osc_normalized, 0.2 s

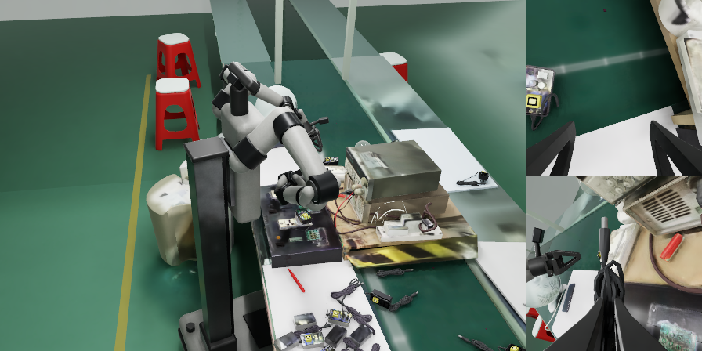R 307 -47 224, 80 51 -32, 11 -64 -76, 8. L 505 264 138, 45 -51 -73, -51 -82 26, 59. Base. Camera -473 -1369 1277, 33 76 -56, 92 -39 0

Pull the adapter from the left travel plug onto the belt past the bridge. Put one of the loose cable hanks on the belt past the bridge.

[-0.006, 0.090, 0.002, 0.040, -0.001, 0.014, 1.00, -0.058, -0.013, 0.066, -0.050, -0.010, 0.018, -0.31, 0.000, 0.000, 0.002]
